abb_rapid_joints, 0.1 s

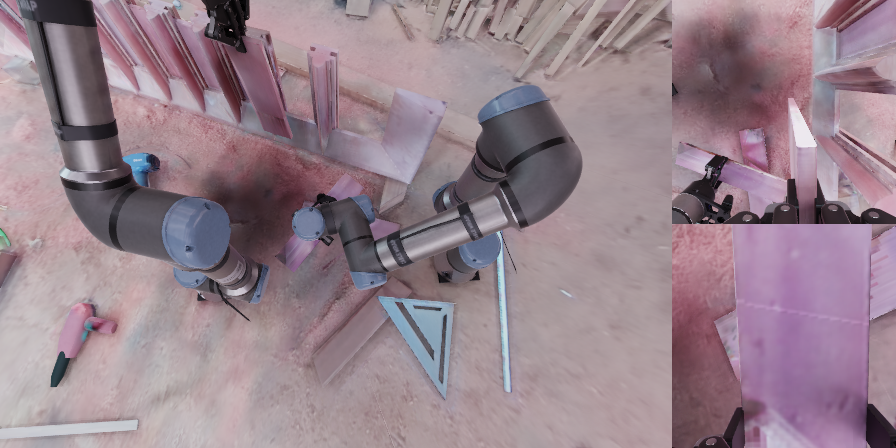R joints 11 -93 -118 -61 74 146, 118 67 126, 28 1 -96, -67 -72 -20, 79. L joints -107 -92 -39 -134 89 -82, 344 164 629, 8 -4 -100, 90 -42 8, 12. Camera -217 13 1112, 33 -2 -94, -7 -100 -1
T_ROB_R: MoveAbsJ [11.2,-93.1,-118.4,-61.2,73.7,145.5], vmax, fine, tool0;
T_ROB_R: g_MoveTo 79.1;
T_ROB_L: MoveAbsJ [-106.8,-92.3,-39.1,-133.7,89.3,-82.4], vmax, fine, tool0;
T_ROB_L: g_MoveTo 11.9;

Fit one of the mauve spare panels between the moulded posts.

T_ROB_R: MoveAbsJ [19.9,-88.3,-120.6,-66.3,53.2,123.8], vmax, fine, tool0;
T_ROB_R: g_MoveTo 38.7;
T_ROB_L: g_MoveTo 0.3;
